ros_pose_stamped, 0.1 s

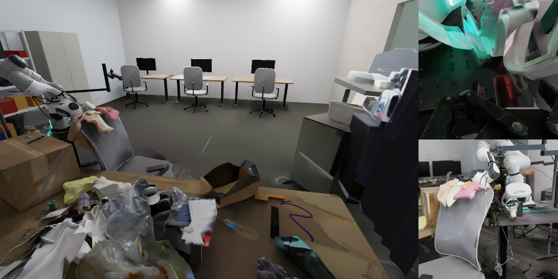R 140 148 166, -62 11 -78, 14 99 3, 84. Camera 2252 -27 867, -73 55 -41, 60 80 0
pose: {position: {x: 0.1404, y: 0.1484, z: 0.1662}, orientation: {x: -0.062, y: -0.941, z: -0.036, w: 0.330}}
gripper: {position: 0.0837}

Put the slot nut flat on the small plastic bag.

pose: {position: {x: 0.1394, y: 0.1395, z: 0.1781}, orientation: {x: -0.065, y: -0.940, z: -0.037, w: 0.333}}
gripper: {position: 0.0796}
